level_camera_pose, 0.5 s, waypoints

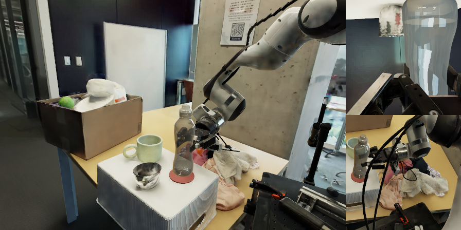R 54 293 581, -60 17 -78, 79 -4 -61, 52. Camera 557, 2 30 95, 100 -5 0
R514573395440517422579496439052

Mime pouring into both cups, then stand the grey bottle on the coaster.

R513577396440517422579498438013
